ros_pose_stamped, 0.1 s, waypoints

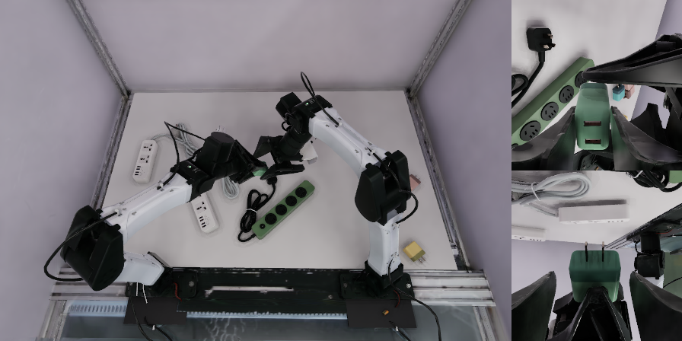R 298 14 176, -17 46 -87, -94 -34 0, 65. L 296 30 174, 59 -54 -61, 23 -61 76, 26. Camera -152 10 945, 49 3 -87, 1 -100 -3
right_pose: {position: {x: 0.2980, y: 0.0141, z: 0.1760}, orientation: {x: -0.791, y: 0.556, z: 0.209, w: 0.146}}
right_gripper: {position: 0.0655}
left_pose: {position: {x: 0.2964, y: 0.0304, z: 0.1742}, orientation: {x: 0.865, y: 0.235, z: 0.238, w: 0.375}}
left_gripper: {position: 0.0261}

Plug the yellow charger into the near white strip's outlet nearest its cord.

right_pose: {position: {x: 0.3020, y: 0.0041, z: 0.1826}, orientation: {x: -0.793, y: 0.553, z: 0.211, w: 0.143}}
right_gripper: {position: 0.0659}
left_pose: {position: {x: 0.2965, y: 0.0303, z: 0.1769}, orientation: {x: 0.863, y: 0.234, z: 0.239, w: 0.379}}
left_gripper: {position: 0.0000}
